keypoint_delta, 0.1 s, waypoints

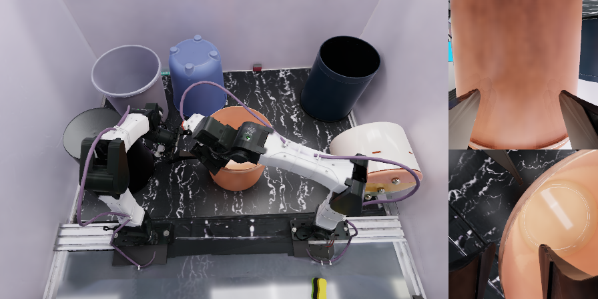R -40 703 340, -42 82 39, 60 -6 80, 48. L -105 790 433, 82 57 -9, 11 1 99, 87. Camera 937, -1 88 47, 100 1 0

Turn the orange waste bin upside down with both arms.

R505475496501503493506503500 L501499500498502495500500504
